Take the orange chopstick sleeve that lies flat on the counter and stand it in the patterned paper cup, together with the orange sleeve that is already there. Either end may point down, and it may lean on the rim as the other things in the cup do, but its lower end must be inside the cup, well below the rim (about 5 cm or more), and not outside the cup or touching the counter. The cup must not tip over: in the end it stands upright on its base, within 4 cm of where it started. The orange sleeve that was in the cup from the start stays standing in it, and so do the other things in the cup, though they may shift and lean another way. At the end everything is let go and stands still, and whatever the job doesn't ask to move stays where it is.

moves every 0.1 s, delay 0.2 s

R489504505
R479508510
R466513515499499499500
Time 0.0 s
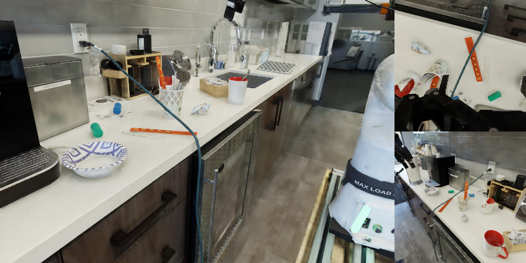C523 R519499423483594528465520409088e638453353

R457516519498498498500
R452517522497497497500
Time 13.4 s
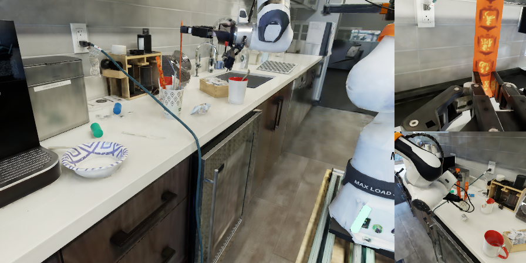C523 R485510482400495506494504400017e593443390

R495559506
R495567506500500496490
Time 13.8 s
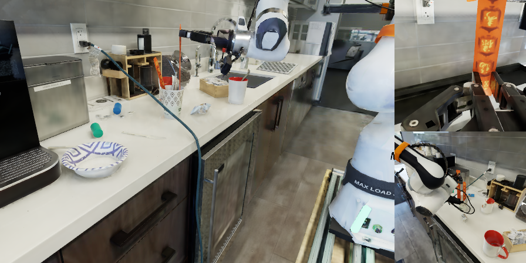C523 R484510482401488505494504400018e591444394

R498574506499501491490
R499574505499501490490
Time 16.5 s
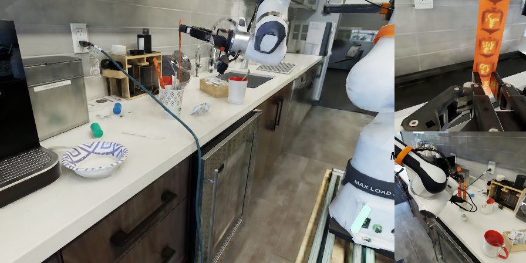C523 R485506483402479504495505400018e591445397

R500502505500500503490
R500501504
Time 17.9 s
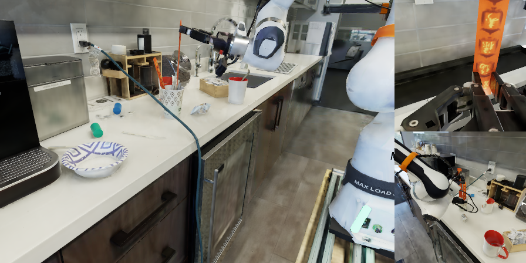C523 R484507485403475503495504400018e590446400

hold
R501504500
R500507500
R500514500
R500520499
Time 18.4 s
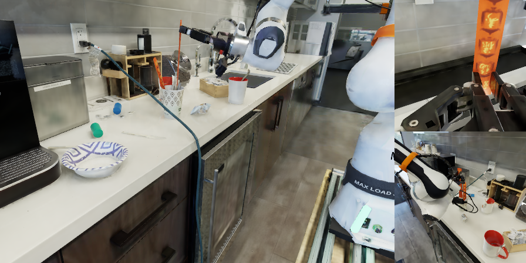C523 R485507485403475504495504400018e590446401

R500527499
R501531499
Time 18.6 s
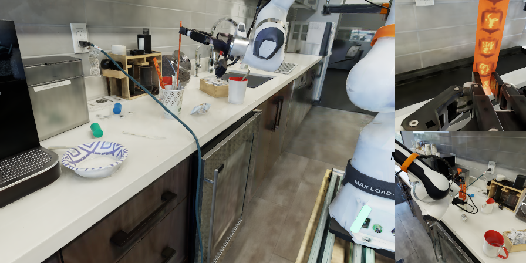C523 R484509485403476504495504400018e589446402

R501533498
R501534498
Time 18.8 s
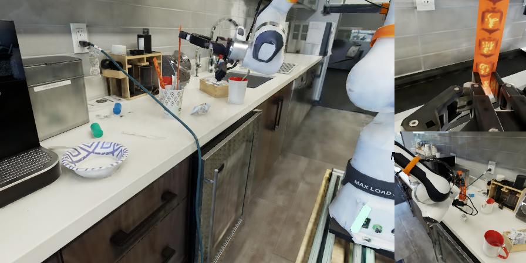C523 R484513485403477504495504400018e589447404

R501533498
R501532498
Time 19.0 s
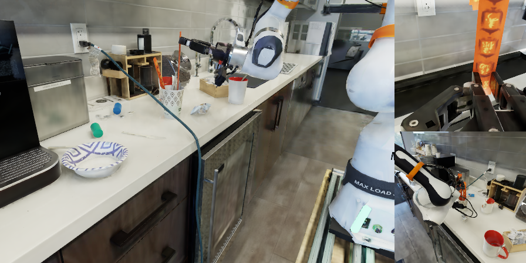C523 R484519485403477505494504400018e587449407

R500528498
R500525499
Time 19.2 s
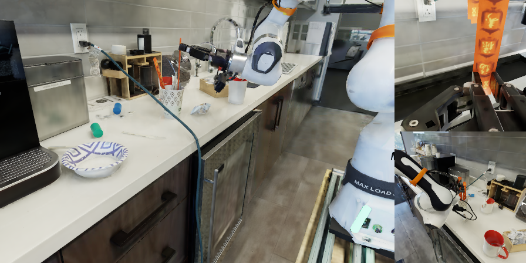C523 R485524485403477505494504400018e586450410

R499520499
R499517499
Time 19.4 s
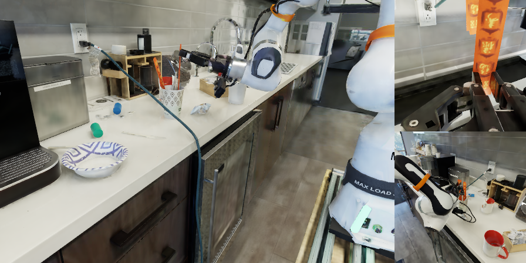C523 R485528485403477505494503400018e586452413

R499513499
R500511498
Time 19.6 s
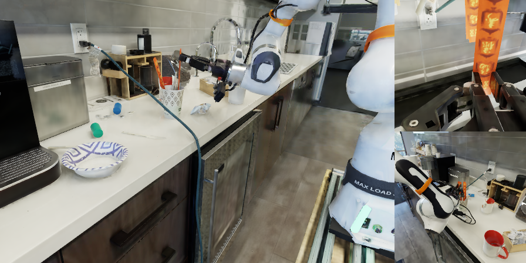C523 R485531485403476506494503400018e585453415

R500508498
R500506498e492505504
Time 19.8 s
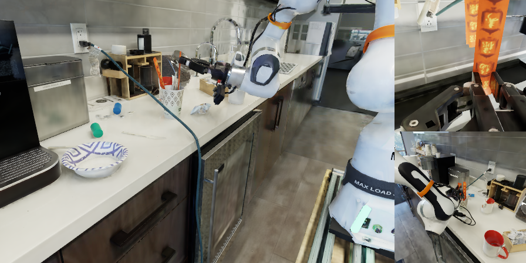C523 R485533485403476506493503400018e584454416

R500503498502498501537e492503502
R500501497501498501537
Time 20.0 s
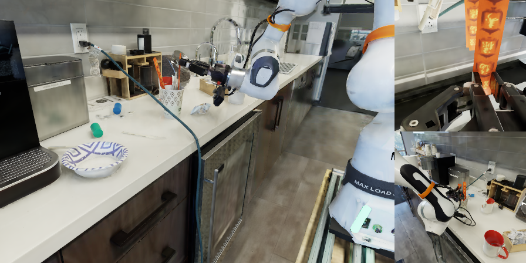C523 R485534485403476506493503400018e583455417

R500499497501499501537
R502499498501499501527
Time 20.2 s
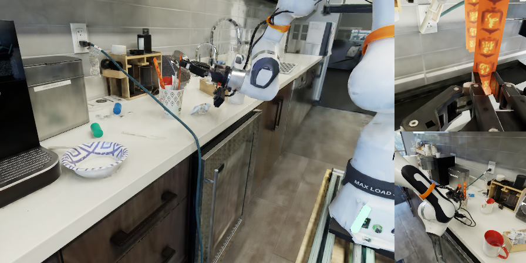C523 R485535485403476505494504400027e583455417

R512496498501499501518
R522495498500499501509
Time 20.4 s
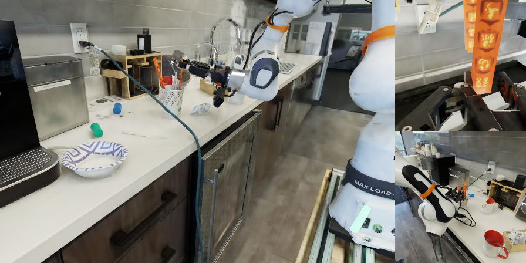C523 R485535485403476504494504400046e582455417

R533489496
R542484493
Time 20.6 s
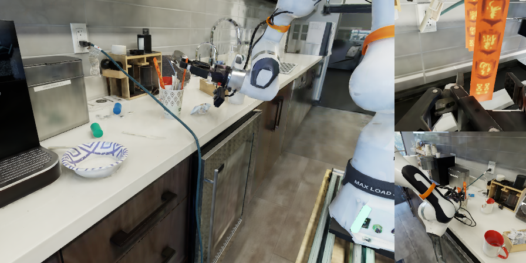C523 R486534486403475505494505400055e582455417

R540482490
R541468488
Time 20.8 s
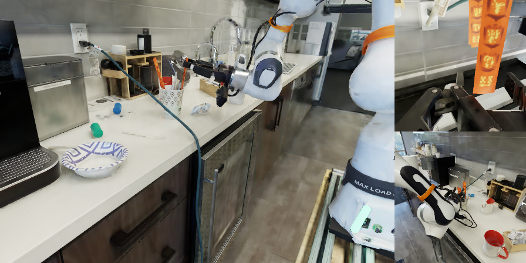C523 R491534487403475504494506400055e584455417

R539457486
R532447486
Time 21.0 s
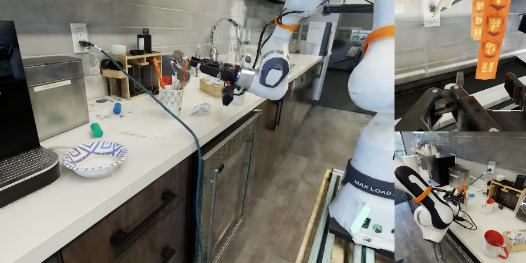C523 R496531487403475505493507400055e586453415

R525442485498498499500
R517457485498499498500
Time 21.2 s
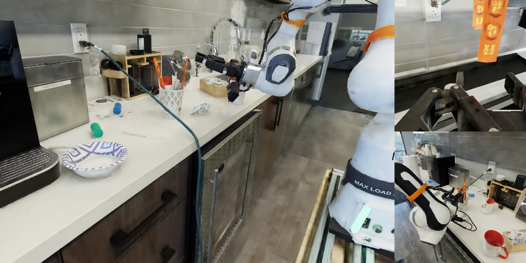C523 R501525488404474505493507400055e589451411

R510475485497499498500
R507492487497499497500
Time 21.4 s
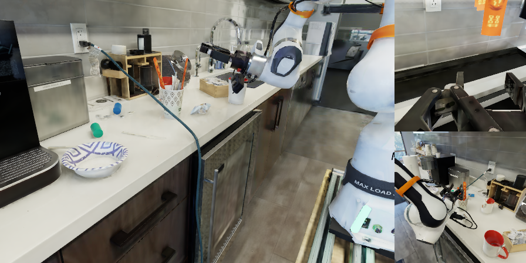C523 R503516487404473504494508400055e591448406

R505501489496499497500
R505505491496499497500
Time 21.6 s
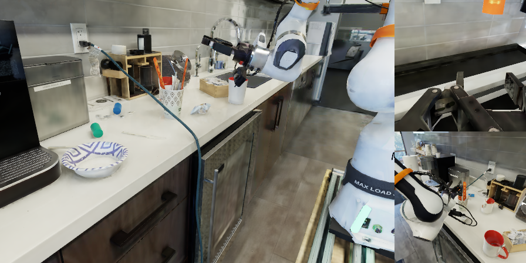C523 R504513486404473504494508401055e593446403

R504504492497499497500
R504501494497499497500
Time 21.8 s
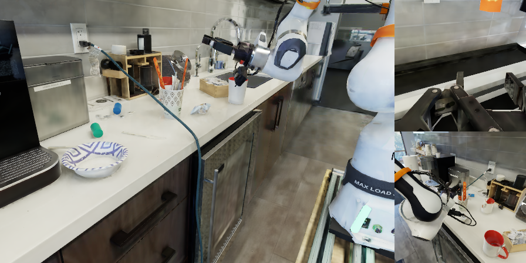C523 R504514485404473504494507400055e593446403

R503498496
R502497497
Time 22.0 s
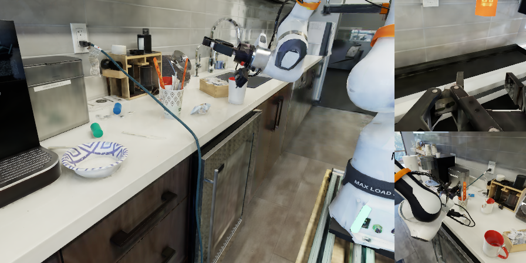C523 R504515485403475504494505400055e593446402

R500497498
hold
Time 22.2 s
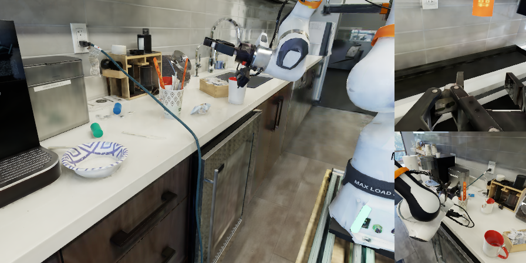C523 R505515484403476504495504400055e594445401

hold
R499502501
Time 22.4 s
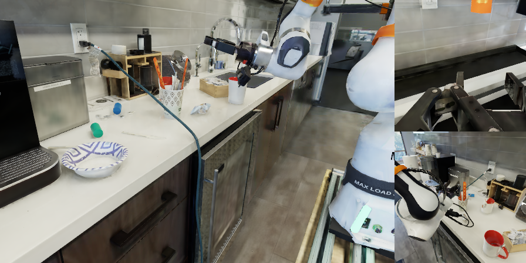C523 R505514484403476504495504400055e594445400

R499502501
R500502502
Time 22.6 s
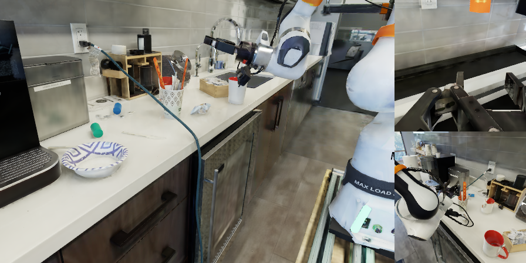C523 R505514483403476504495504400055e594445400

R500501502
R500501502
R499501502
R499501501
R499501501
R499501501
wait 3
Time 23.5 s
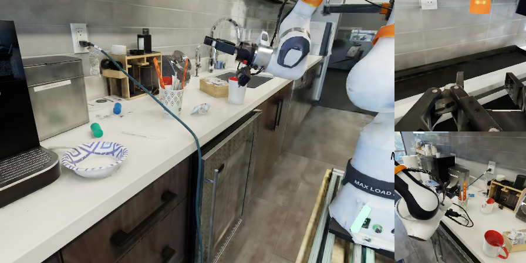C523 R505514484403476504495504400055e594445400

hold
hold
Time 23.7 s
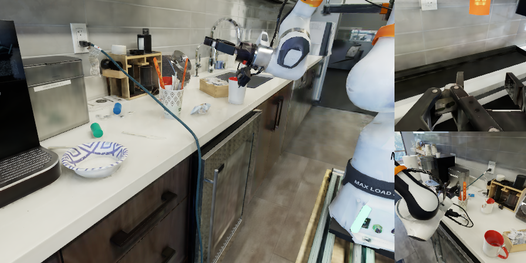C523 R505515484403476504495504400055e594445400

done
